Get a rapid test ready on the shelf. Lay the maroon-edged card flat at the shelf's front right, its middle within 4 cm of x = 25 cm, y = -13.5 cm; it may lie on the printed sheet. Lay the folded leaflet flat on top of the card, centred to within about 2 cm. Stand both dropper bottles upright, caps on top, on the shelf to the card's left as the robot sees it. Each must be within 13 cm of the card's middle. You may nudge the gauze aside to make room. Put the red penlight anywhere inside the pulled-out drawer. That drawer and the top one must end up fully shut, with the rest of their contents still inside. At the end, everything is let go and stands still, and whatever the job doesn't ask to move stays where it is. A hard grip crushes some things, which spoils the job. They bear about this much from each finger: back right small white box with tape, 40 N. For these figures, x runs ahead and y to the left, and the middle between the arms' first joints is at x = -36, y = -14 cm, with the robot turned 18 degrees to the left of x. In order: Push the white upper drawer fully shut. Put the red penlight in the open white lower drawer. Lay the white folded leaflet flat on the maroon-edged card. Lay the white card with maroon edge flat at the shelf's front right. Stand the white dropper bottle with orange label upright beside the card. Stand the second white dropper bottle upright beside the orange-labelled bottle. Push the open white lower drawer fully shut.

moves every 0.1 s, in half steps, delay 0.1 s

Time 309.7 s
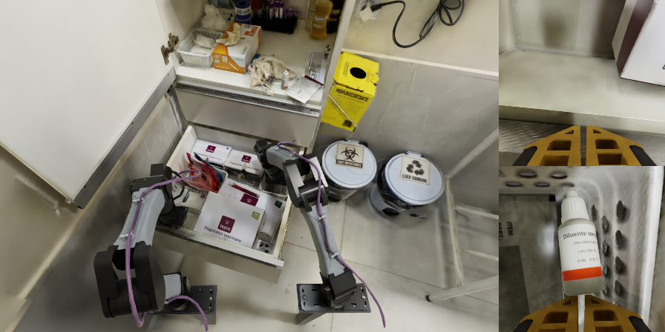C555 R533748394536593508590467472000 L438709333500600503599500485000

R499504496 L497500467486498502500
R499504496 L497500467486498502500
R499504496 L497500467486498502500
R499504496 L497500467486498502500
R499504496 L497500467486498502500
R499502496 L497500467486498502500
R498502498 L497500467484498501500
L497500467486498502500
L497500467486498502500
R496502497502502502500 L497500467486498502500
R494500499503502505500 L497500467486498502500
R494500501507504509500 L497500467486498502500
R491498503508504512500 L497500467486498502500
R489498504508506513500 L497500467486498502500
R487498506508506515500 L497500467486498502500
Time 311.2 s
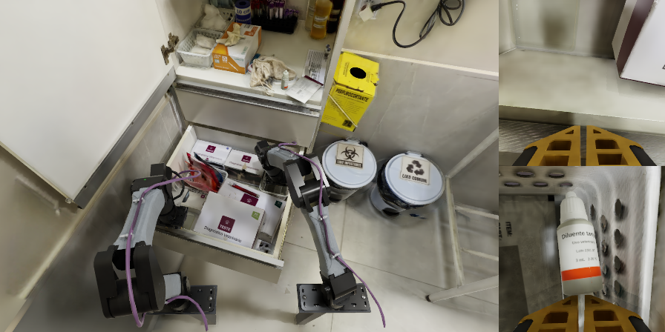C555 R533748394535593510591469471000 L438709333500600503599500485000

R485500508510508516500 L497500467486498502500
R483500507509508518500 L497500467486498502500
R481502507511510518500 L497500467486498502500
R480502509511510518500 L497500467486498502500
R479504505509508518500 L497500467486498502500
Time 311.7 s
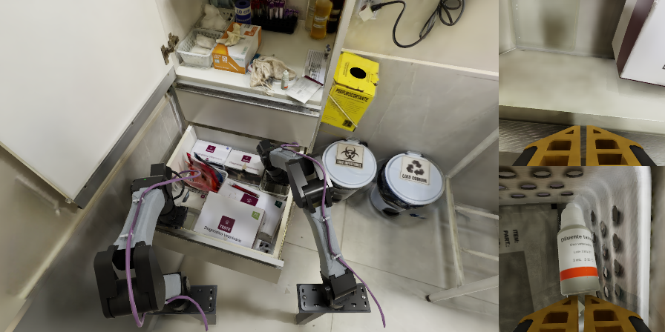C555 R533747395531594515591475468000 L438709333500600503599500485000

R479504505509508520500 L497500467486498502500
R479506507509508520500 L497500467486498502500
R479506507509508520500 L497500467486498502500
R477506506509508520500 L497500467486498502500
R479506507511508520500 L497500467486498502500
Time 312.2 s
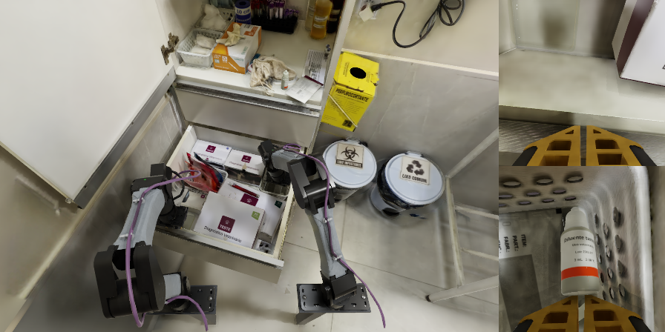C555 R532747396527594520591482463000 L438709333500600503599500485000

R478506509511508520500 L497500467486498502500
R478506509511508520500 L497500467486498502500
R478506510511508520500 L497500467486498502500
R478506510511508520500 L497500467486498502500
R478506512511508520500 L497500467486498502500
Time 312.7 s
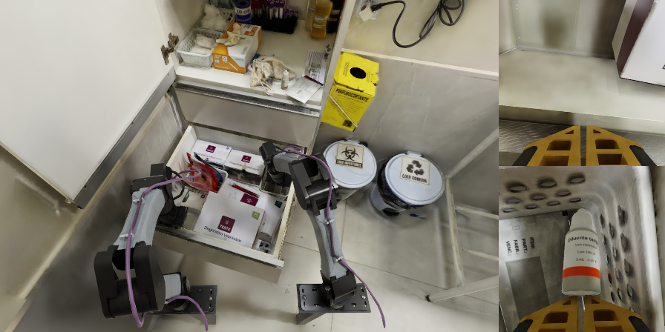C555 R531747396522594525591489459000 L438709333500600503599500485000

R478506512511510520500 L497500467486498502500
R479506515511510520500 L497500467486498502500
R479506517511510518500 L497500467486498502500
R479506517511510518500 L497500467486498502500
R479506519511510518500 L497500467486498502500
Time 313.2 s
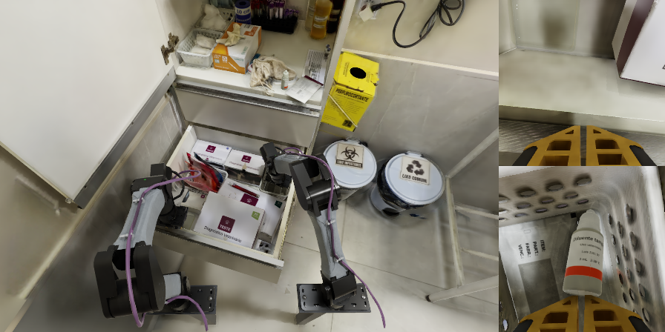C555 R529748397517594529589497455000 L438709333500600503599500485000

R481508519513510518500 L497500467486498502500
R480508521513510516500 L497500467486498502500
R482508521514512514500 L497500467486498502500
R484506522514512513500 L497500467486498502500
R488506520513512506500 L497500467486498502500
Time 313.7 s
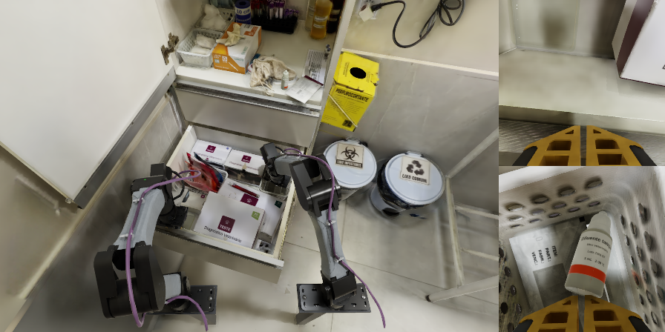C555 R527747399513593534587506451000 L438709333500600503599500485000

R494508513510512500500 L497500467486498502500
R499510506505514495500 L497500467486498502500
R502510502503514492500 L497500467486498502500
R502512500502514490500 L497500467486498502500
R502512502502514488500 L497500467486498502500
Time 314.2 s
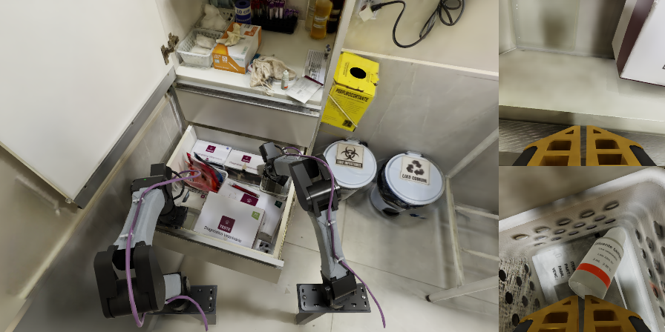C555 R526746403513590541584512447000 L438709333500600503599500485000

R500512502502514488500 L497500467486498502500
R498518500500512488500 L497500467486498502500
R495524493498510489500 L497500467486498502500
R493528493496510489500 L497500467486498502500
R491530494495510491500 L497500467484498501500
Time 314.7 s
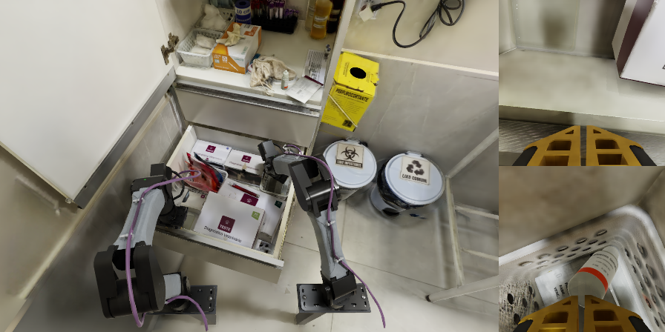C555 R529743406522586546579511440000 L438709333500600503599500485000

R488532496495510491500 L497500467484498501500
R486532498497510491500 L497500467486498502500
R488532500497510491500 L497500467486498502500
R488532500499510492500 L497500467486498502500
R489530502499510492500 L497500467486498502500
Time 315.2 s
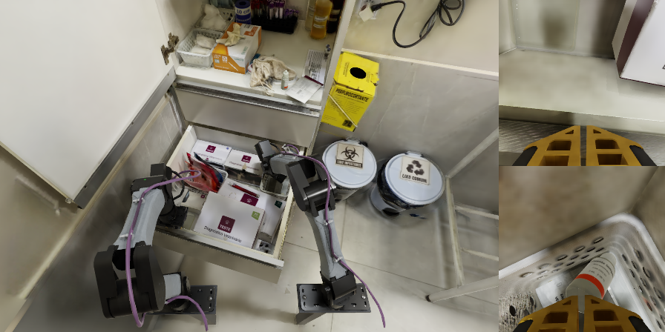C555 R530742407529584547575510435000 L438709333500600503599500485000

R489530502500510490500 L497500467486498502500
R489530502500510490500 L497500467486498502500
R488530500497506491500 L497500467486498502500
R487530496495502495500 L497500467486498502500
R487532494492500497500 L497500467486498502500
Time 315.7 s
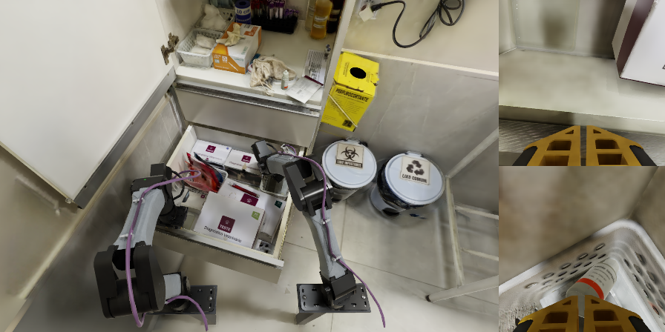C555 R530742408535580548572510431000 L438709333500600503599500485000

R487532494492500497500 L497500467486498502500
R485532493492498497500 L497500467486498502500
R487532492492498499500 L497500467486498502500
R491528490492496499500 L497500467486498502500
R496524489492496499500 L497500467486498502500
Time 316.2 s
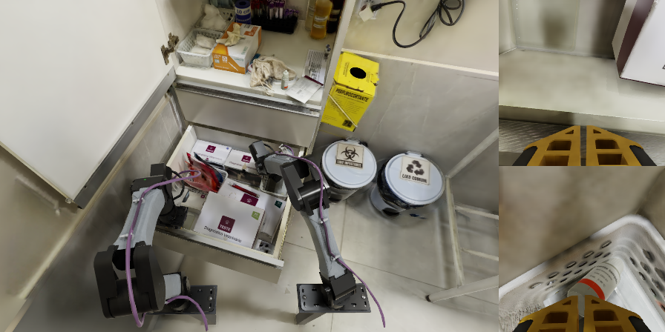C555 R528743409537579548571510430000 L438709333500600503599500485000

R500520488490496498500 L497500467486498502500
R502518488492498499500 L497500467486498502500
R502516488492498501500 L497500467484498501500
R504514488494498501500 L497500467484498501500
R504512488494498501500 L497500467486498502500
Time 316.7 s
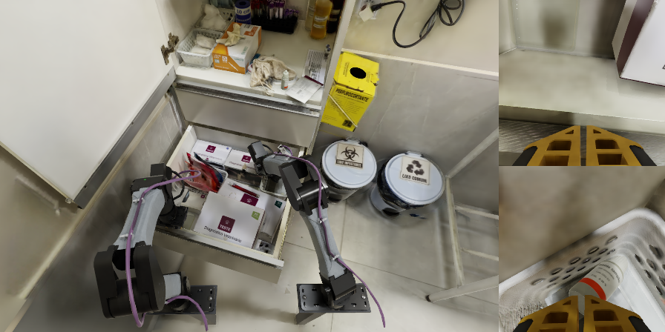C555 R527744409536580548571509431000 L438709333500600503599500485000

R504512490496494501500 L497500467486498502500
R504510490495488503500 L497500467486498502500
R506510491495484503500 L497500467486498502500
R507504493495484505500 L497500467486498502500
R512498490495484503500 L497500467486498502500
R516492490495484503500 L497500467486498502500
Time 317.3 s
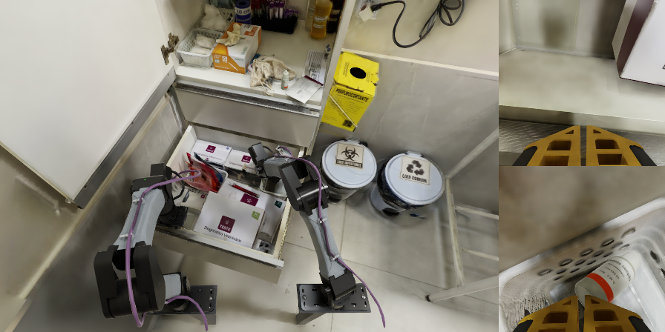C555 R525746410531580551576511436000 L438709333500600503599500485000

R516492490495484503500 L497500467486498502500
R516490489493484503500 L497500467486498502500
R518490489494484501500 L497500467486498502500
R518490489494484501500 L497500467486498502500
R520488489496484499500 L497500467486498502500
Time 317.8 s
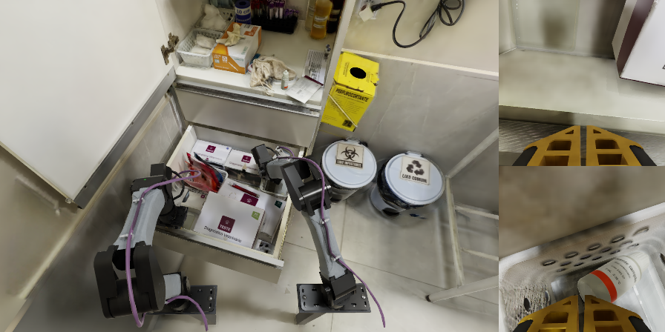C555 R524747409523582553584511447000 L438709333500600503599500485000

R522486490496486499500 L497500467486498502500
R522486490496486499500 L497500467486498502500
R524484490494488497500 L497500467484498501500
R524484490495488495500 L497500467484498501500
R524484490495488495500 L497500467486498502500
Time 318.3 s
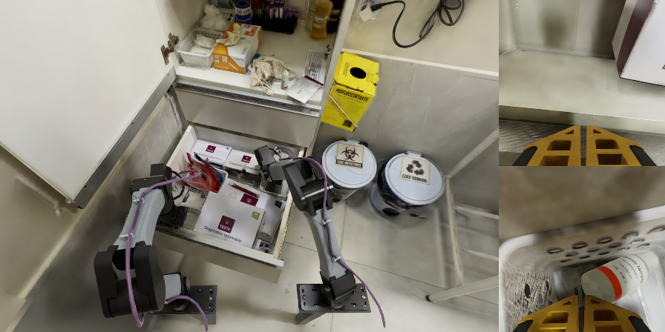C555 R523748408516583553590510457000 L438709333500600503599500485000

R524484490495488495500 L497500467486498502500
R524484490495488493500 L497500467486498502500
R526484490495490493500 L497500467484498501500
R526484490495490493500 L497500467486498502500
R526482490497490493500 L497500467486498502500
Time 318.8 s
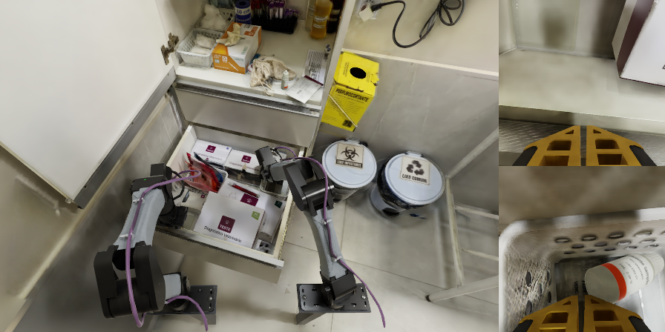C555 R523749408513584552594506467000 L438709333500600503599500485000

R526482490497490491500 L497500467486498502500
R526482490497490491500 L497500467486498502500
R526482492497490491500 L497500467486498502500
R526482490495490491500 L497500467486498502500
R528482491495490491500 L497500467486498502500
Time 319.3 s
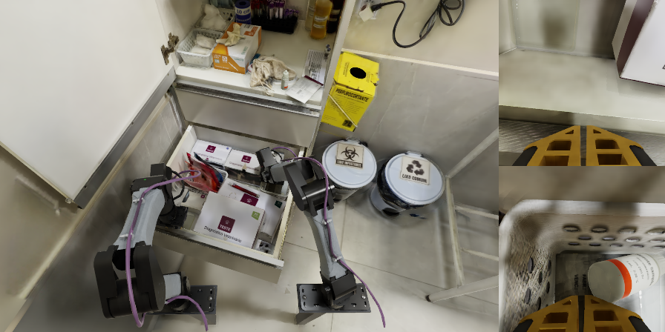C555 R522750406510585551598501478000 L438709333500600503599500485000

R528480492497496493500 L497500467486498502500
R527478494 L497500467486498502500
R529476497 L497500467486498502500
R529476497500506498500 L497500467486498502500
R527476498502506498500 L497500467484498501500
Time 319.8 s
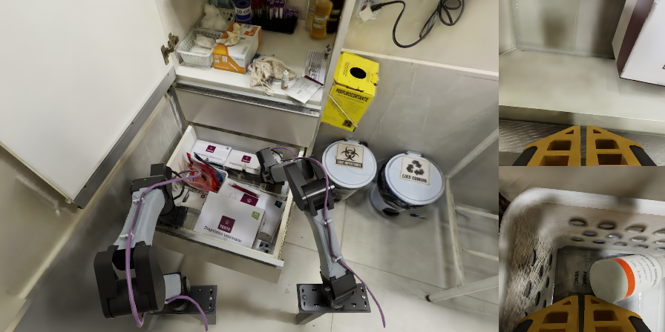C555 R522751406509586550599499484000 L438709333500600503599500485000

R527476498502508498500 L497500467486498502500
R524480504503508496500 L497500467486498502500
R519484505503506496500 L497500467486498502500
R515492505503506496500 L497500467486498502500
R512494504503504496500 L497500467486498502500
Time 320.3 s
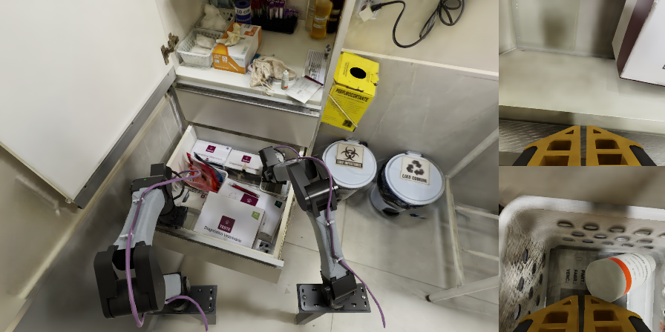C555 R524749405509586550599499484000 L438709333500600503599500484000

R512494504503504496500 L497500467486498502500
R510498500503504494500 L497500467484498501500
R509500497503504494500 L497500467486498502500
R507504495505502493500 L497500467486498502500
R505506493505502493500 L497500467484498501500
R504510490504500490500 L497500467486498502500
R502512490502498490500 L497500467486498502500
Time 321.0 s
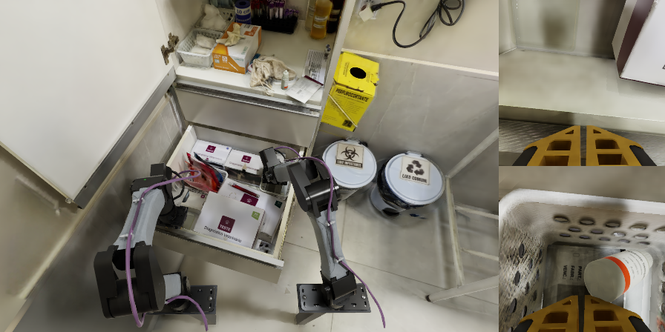C555 R524749404509586550599499484000 L438709333500600503599500484000

R503512492500494488500 L497500467486498502500
R505510495498490488500 L497500467486498502500
R505508495496488487500 L497500467486498502500
R503508494494488489500 L497500467484498501500
R503510494494486489500 L497500467486498502500
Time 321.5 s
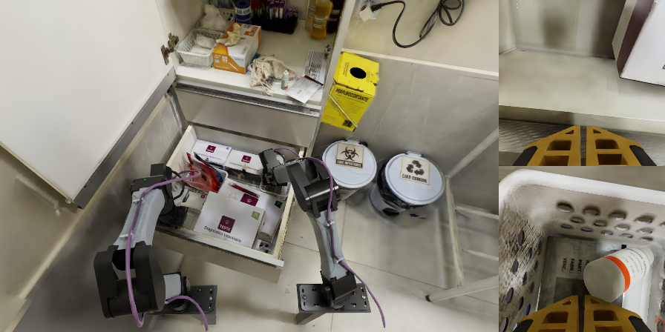C555 R524750403509587549599496489000 L438709333500600503599500484000

R503508494493486491500 L497500467486498502500
R503508496491486490500 L497500467486498502500
R503508496491486492500 L497500467484498501500
R502506500491486492500 L497500467484498501500
R501504504493486493500 L497500467486498502500
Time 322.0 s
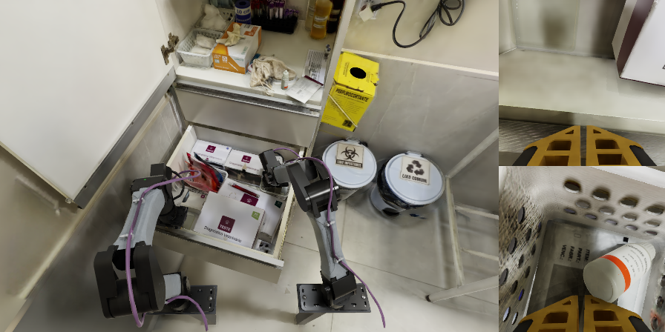C555 R525751401509588546600491497000 L438709333500600503599500484000

R499504506493486495500 L497500467486498502500
R499502508495486495500 L497500467486498502500
R496502510495484495500 L497500467484498501500
R496502512494484497500 L497500467486498502500
R493500517498488498500 L497500467486498502500
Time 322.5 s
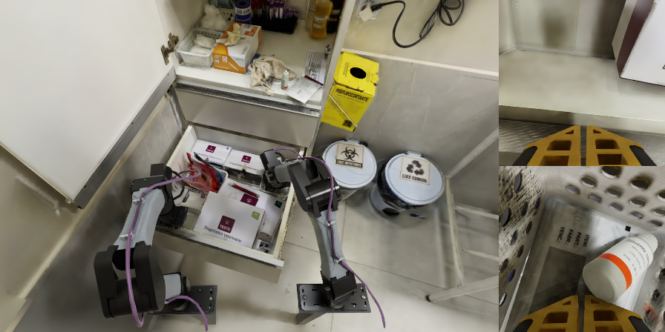C555 R526752397509592539599486508000 L438709333500600503599500484000

R492496523502494500500 L497500467486498502500
R492498525506496501500 L497500467486498502500
R492498525506498501500 L497500467486498502500
R490498525506498501500 L497500467484498501500
R490498523506498501500 L497500467486498502500
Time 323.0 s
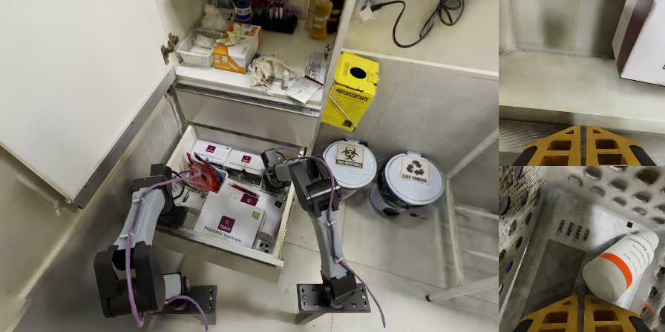C555 R526752397509592537598486512000 L438709333500600503599500484000

R491504517 L497500467486498502500
R495510507 L497500467484498501500
R495510505 L497500467486498502500
R497508506 L497500467486498502500
R497508504 L497500467486498502500
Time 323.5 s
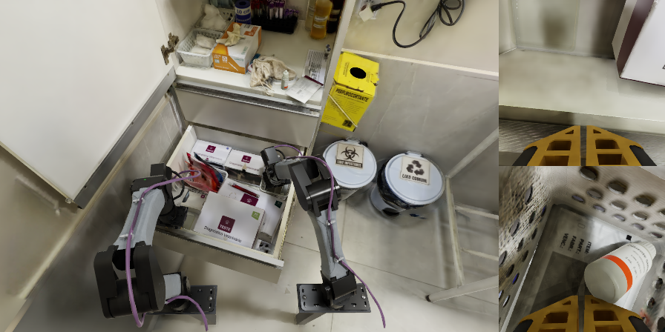C555 R525751399508592538598486513000 L438709333500600503599500484000

R495508503500498502500 L497500467484498501500
R496510501498494502500 L497500467486498502500
R494510499496492501500 L497500467486498502500
R495512495493490503500 L497500467484498501500
R495512493491490505500 L497500467486498502500
R493514491489492506500 L497500467486498502500
R493516491488496508500 L497500467486498502500
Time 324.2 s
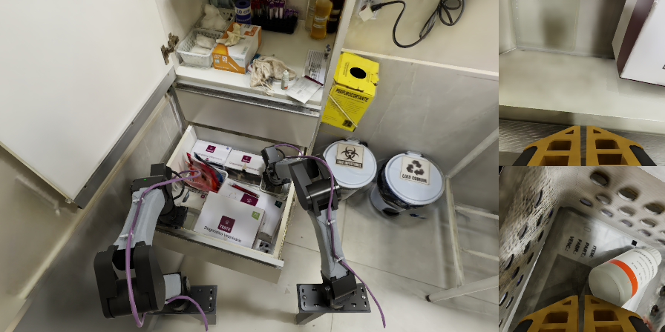C555 R525751400505593537598487517000 L438709333500600503599500484000

R492518488490500511500 L497500467484498501500
R492520487490502512500 L497500467486498502500
R492524485487504514500 L497500467486498502500
R493524483486506514500 L497500467486498502500
R493526481484508513500 L497500467486498502500
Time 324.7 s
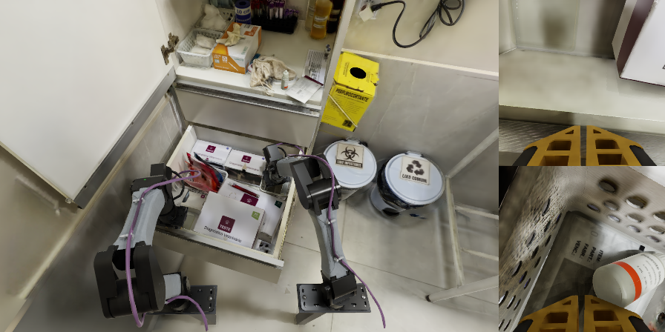C555 R524751401500594535598493519000 L438709333500600503599500484000

R496526477482510511500 L497500467484498501500
R498528475478510509500 L497500467486498502500
R498530473476510508500 L497500467486498502500
R501530472474510508500 L497500467484498501500
R502526476481510507500 L497500467484498501500
